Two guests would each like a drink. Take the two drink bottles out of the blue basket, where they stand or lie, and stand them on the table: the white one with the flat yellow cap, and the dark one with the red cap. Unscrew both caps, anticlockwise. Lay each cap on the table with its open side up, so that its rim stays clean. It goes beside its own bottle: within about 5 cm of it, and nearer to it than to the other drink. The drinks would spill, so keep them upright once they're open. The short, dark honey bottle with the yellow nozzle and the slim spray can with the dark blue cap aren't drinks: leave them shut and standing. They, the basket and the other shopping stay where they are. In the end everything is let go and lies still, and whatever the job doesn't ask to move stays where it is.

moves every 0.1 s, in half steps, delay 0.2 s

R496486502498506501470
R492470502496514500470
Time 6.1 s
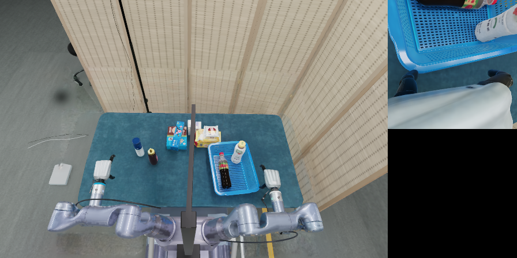C556 R603798367474588540507460591107e616720292 L390787376531582548500449586106e379717297

R485474510494522501489
R477490517490528503500
R462504527488534507500
R453510534487540509500
R438520540483546516500
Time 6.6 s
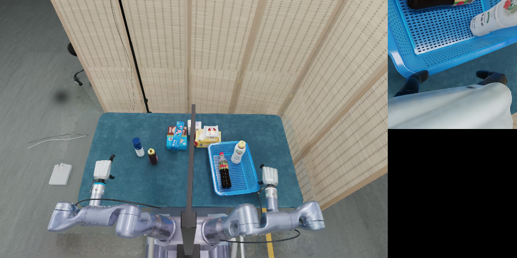C556 R599794370484591538525467591076e614722296 L390787376531582548500449586106e379717297

R429526545483550518500
R419526543478546523500
R419524539474544528500
R428518534475542529500
R435516528472542528500
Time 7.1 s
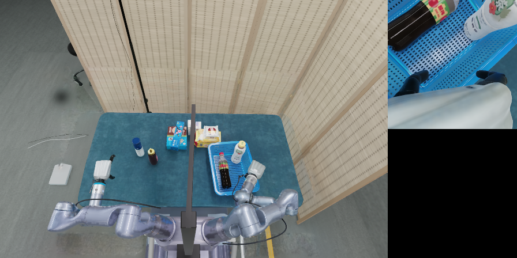C556 R584801380485596525563489577076e603741315 L390787376531582548500449586106e379717297

R445514520470542525500
R447512519471544522500
R454514516470542520500
R455514513472540520500
R461512512474538516500
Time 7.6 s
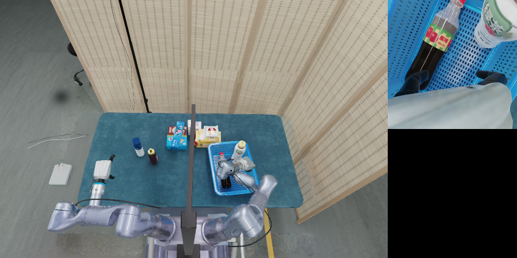C556 R571805385472596509586521547076e583746334 L390787376531582548500449586106e379717297

R464514508475534513500
R468516508479528511500e443466537
R470516507482524512500e447466533
R475516509486520508500
R477520508489518506500
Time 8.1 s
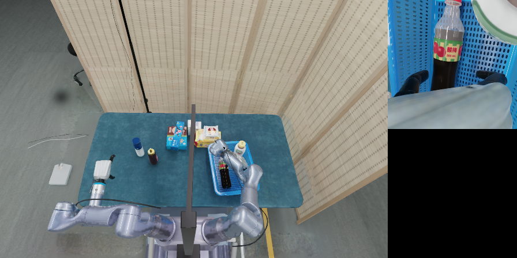C556 R563809387462593499591537515076e567741345 L390787376531582548500449586106e379717297

R479520502494508506500
R485516501497504504500
R493510499
R496504500
hold
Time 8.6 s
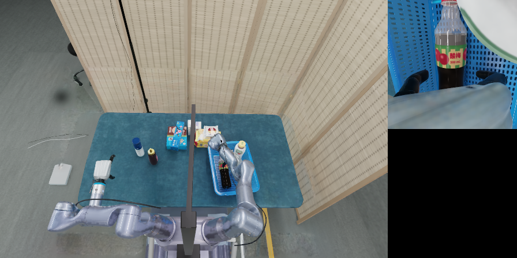C556 R560812388459591498591541505076e559738347 L390787376531582548500449586106e379717297

hold
R491514500
R486526499
R483534498
R484536500
R486532499
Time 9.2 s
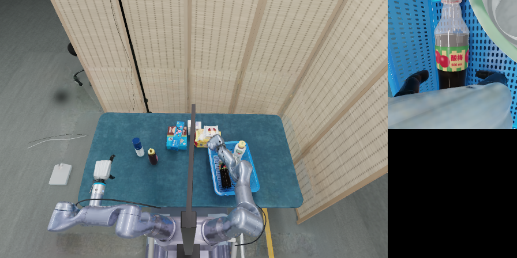C556 R557817388459591498591541505076e556739347 L390787376531582548500449586106e379717297

R487528500
R491520500
R493516499
R497508499499498498460
R500502500499498498460
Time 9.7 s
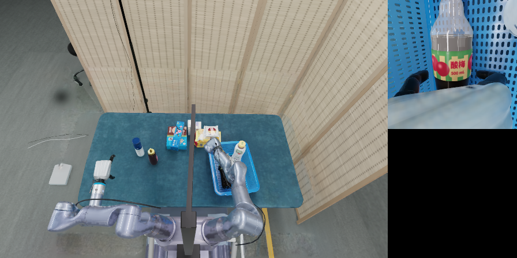C556 R555823387459591497591541505076e551741347 L390787376531582548500449586106e379717297

R498500501500500500460
R501500502502500499460
R501500502502500499460
R501500502500500500460
R501480502 L508488502498502496460
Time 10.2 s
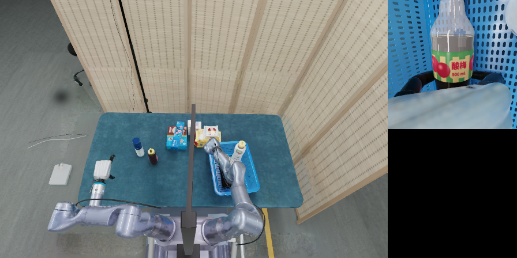C556 R554823387459591497591541506056e551741347 L390787376531582548500449586106e379715297

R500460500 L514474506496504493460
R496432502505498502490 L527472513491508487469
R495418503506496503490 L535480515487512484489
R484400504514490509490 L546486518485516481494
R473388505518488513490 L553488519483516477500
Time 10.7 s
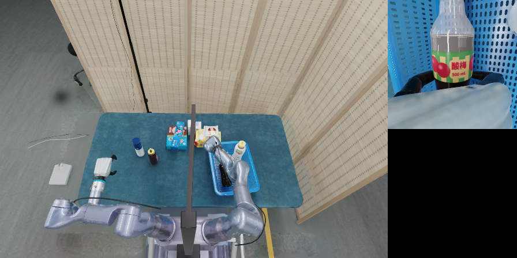C556 R553812388458591498590542509056e557738347 L395783378541581542500454589053e380709300

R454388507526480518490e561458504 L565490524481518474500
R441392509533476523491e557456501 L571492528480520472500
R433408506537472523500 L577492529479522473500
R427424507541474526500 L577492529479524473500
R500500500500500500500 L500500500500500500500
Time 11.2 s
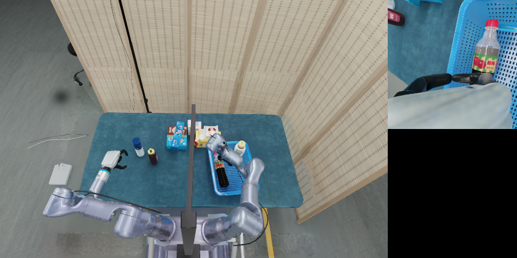C556 R540785391442581513579551535000e569732348 L412780384567572520505469595053e382700307

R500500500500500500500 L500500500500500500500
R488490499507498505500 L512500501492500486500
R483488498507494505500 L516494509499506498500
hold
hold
